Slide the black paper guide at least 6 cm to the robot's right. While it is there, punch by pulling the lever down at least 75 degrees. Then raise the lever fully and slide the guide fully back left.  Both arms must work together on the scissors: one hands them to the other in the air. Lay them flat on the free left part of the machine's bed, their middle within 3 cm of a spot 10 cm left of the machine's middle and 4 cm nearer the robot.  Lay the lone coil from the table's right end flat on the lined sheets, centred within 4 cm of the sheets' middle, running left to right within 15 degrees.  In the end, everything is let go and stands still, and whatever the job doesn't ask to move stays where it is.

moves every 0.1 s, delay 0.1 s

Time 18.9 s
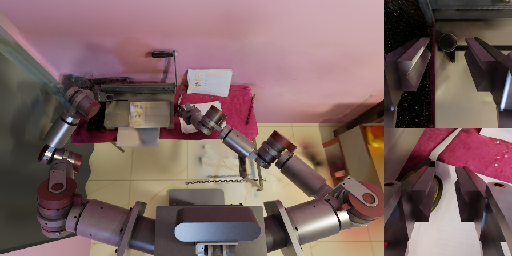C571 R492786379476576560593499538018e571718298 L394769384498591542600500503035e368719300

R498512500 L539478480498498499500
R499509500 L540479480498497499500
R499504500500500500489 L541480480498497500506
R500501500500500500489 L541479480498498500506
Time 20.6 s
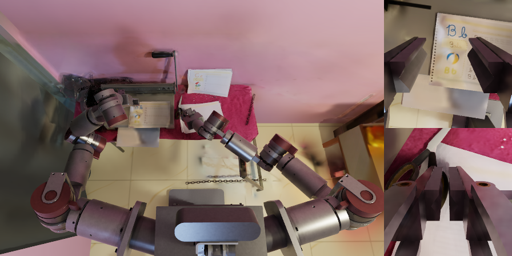C571 R494788374474576560592501539006e576724296 L430750365496594534599499515042e394711317

R513477484 L536500495498500494500
R508468485501499499495 L545501493498500493500
R504462486501499498495e496498499 L548502492497500492500
R498463483505495493495e489494496 L548502492497500492500e518496503
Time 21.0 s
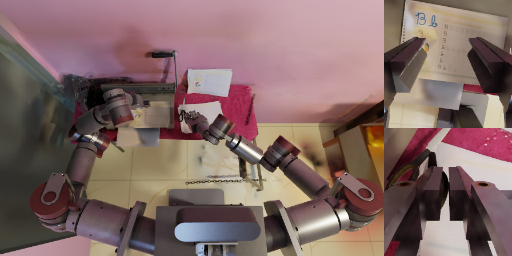C571 R499778367475576560592499539006e579727296 L445751363504595531598491517042e399709318

R493466479508490489495 L548501492497501492500e518495503
R489470477511486486495 L546501493497501492500
R488472477512485484495 L547501492497500492500
R490480482509489488495 L546501492497500493500
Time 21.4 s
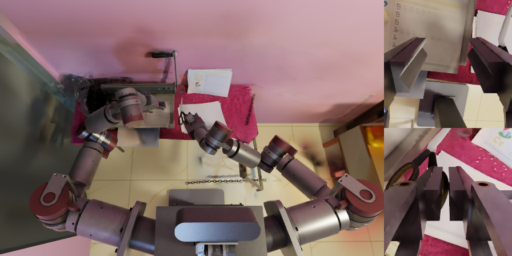C571 R497765359479572566583478551006e575724295 L464751360515595527596480517042e407708319

R492485488507493492495 L546501492497500493500
R497493494504496496495 L535501494498500494500
R499495500 L524501496499500496500
R500499501 L511500498
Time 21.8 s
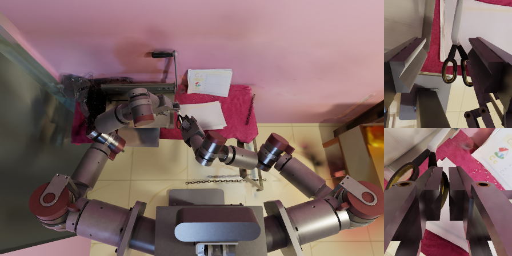C571 R494760354479569570575465557006e572721296 L480752358524594523594472518042e414708319

L504500499
hold
hold
L504512501502500498500
L508525503503500497500
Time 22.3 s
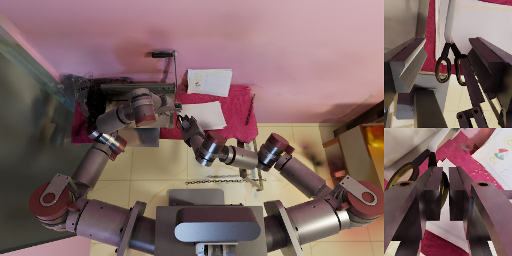C571 R494760354479569570575465557006e572721296 L483752358525594524594470518042e415709318

L508532503503500497494
L508530504502500498494
L505523503501500499483
L503515502500500500486
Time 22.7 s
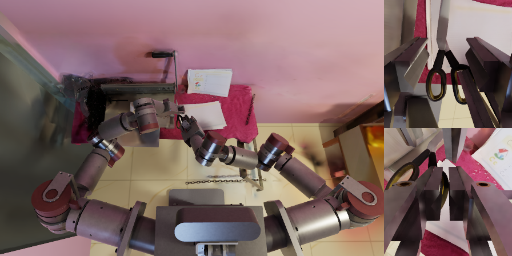C571 R494760354479569570575465557006e572721296 L487762360529591528592465517035e413716314

L502507501500500500474
L501502500500500500481
L500501500500500500489
L499501500500500500489
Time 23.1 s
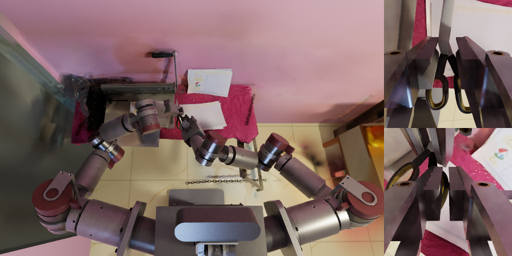C571 R494760354479569570575465557006e572721296 L487765361529591528592465517017e413718313

L500500500500500500489
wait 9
R500500499500500500514
R500500499500500500506
R500494496500500500507
R500488492
R502479484
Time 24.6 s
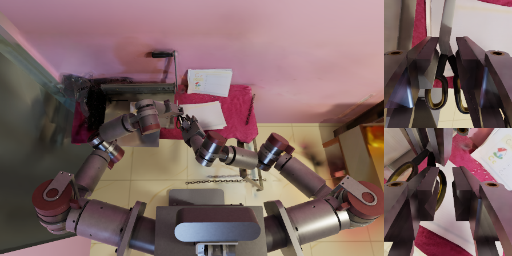C571 R495759354480569570575465556013e572721296 L487765361529591528592465517017e412718313

R504472478 L499501500
R517479483499505501500 L488500502
R529488490497510502500 L477498504
R544503504496514504507 L459499506499500501490
